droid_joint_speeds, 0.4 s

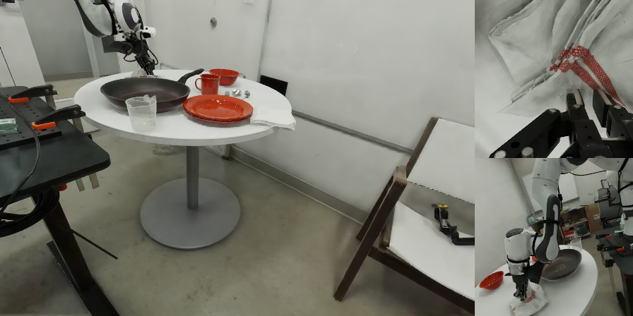R joints 27 53 -5 -98 -23 166 47, 657 284 35, 31 -1 -95, 0 100 -1, 18. Camera 24 -753 328, 68 50 -53, 64 -76 10

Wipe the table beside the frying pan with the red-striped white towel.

[-0.04, 0.15, 0.00, 0.28, 0.00, -0.03, -0.05, 0.80]
